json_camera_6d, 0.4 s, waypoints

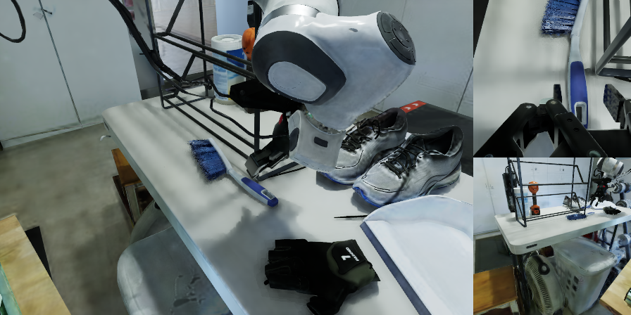R 50 19 629, -37 45 82, 77 -35 53, 49. Camera 437, -3 -85 -53
{"arm": {"position": [0.050, 0.019, 0.629], "rotation": [-0.521, -0.826, 0.216, 0.771, -0.347, 0.535], "gripper": 0.049}}

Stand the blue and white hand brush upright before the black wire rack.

{"arm": {"position": [0.041, 0.063, 0.682], "rotation": [-0.530, -0.819, 0.220, 0.769, -0.354, 0.531], "gripper": 0.050}}
